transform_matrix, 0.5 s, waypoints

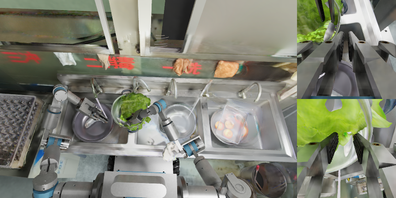R 436 132 75, 5 52 -85, -92 36 17, 28. L 408 259 173, -21 -56 -80, -97 24 9, 8. Camera 70 -18 1277, 42 0 -91, 3 -100 2
right matrix: -0.397 -0.916 0.052 0.436 -0.773 0.365 0.519 0.132 -0.495 0.167 -0.853 0.075; gripper: 0.028
left matrix: -0.137 -0.967 -0.214 0.408 -0.793 0.236 -0.562 0.259 0.594 0.093 -0.799 0.173; gripper: 0.008

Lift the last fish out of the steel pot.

right matrix: -0.393 -0.918 0.049 0.434 -0.774 0.360 0.521 0.139 -0.497 0.167 -0.852 0.057
left matrix: -0.138 -0.967 -0.214 0.408 -0.793 0.237 -0.562 0.259 0.594 0.092 -0.799 0.173; gripper: 0.006
